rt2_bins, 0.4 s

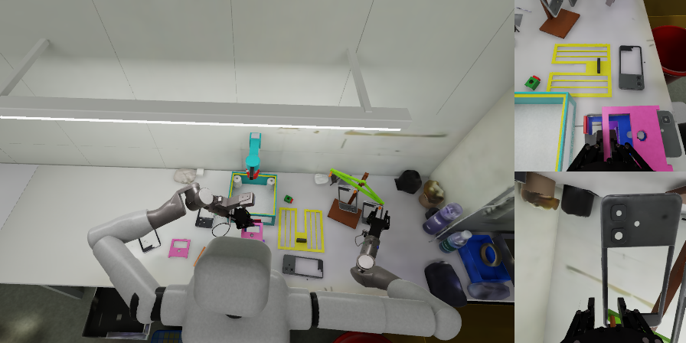R 422 -570 170, 89 -45 0, 44 87 -24, 31. L 340 -24 200, -2 -70 -71, -100 2 1, 8. Camera -126 -46 1235, 57 1 -82, 3 -100 1

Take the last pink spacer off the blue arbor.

0 128 128 128 128 128 128 140 128 128 128 128 128 128 255
